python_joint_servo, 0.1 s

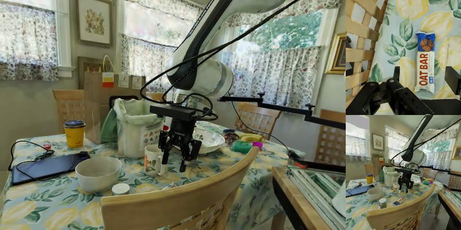R joints 16 19 -24 -138 50 151 66, 489 -58 114, 11 24 -96, 88 -47 -2, 66. Camera 424 453 384, 15 -97 -21, -98 -17 7
arm.servo_j([0.276, 0.333, -0.417, -2.407, 0.870, 2.639, 1.154])
arm.gripper.move(0.066)

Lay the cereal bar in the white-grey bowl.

arm.servo_j([0.216, 0.518, -0.343, -2.307, 0.992, 2.707, 1.068])
